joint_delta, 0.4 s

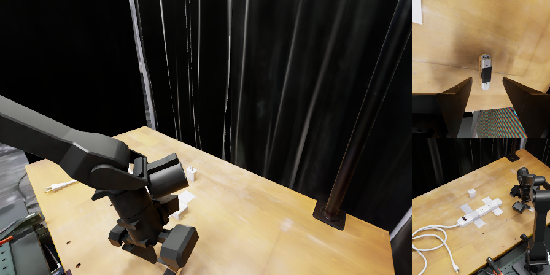R joints -33 109 68 -36 12 -49, 303 -237 57, 7 -30 -95, 24 -92 31, 55. Camera 206 -429 438, 70 57 -44, 63 -78 0

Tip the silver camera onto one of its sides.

R494533483560496469499
